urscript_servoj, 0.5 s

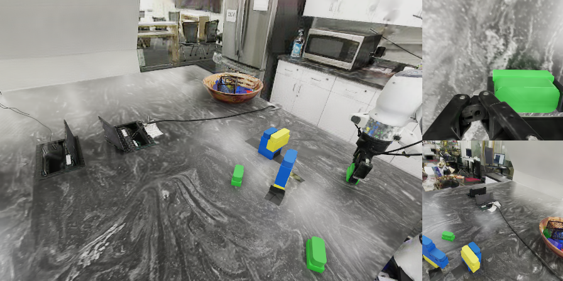R joints 8 -53 -45 -175 -43 123 -1, 239 -115 21, 0 0 -100, -6 100 0, 63. Camera 385 574 497, 43 -69 -58, -83 -55 4
servoj([0.1442, -0.9268, -0.7904, -3.0482, -0.7430, 2.1549, -0.0225])
rq_move(73)

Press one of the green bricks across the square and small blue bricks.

servoj([0.3129, -0.9582, -0.7256, -2.8628, -0.6210, 1.9769, -0.2525])
rq_move(190)
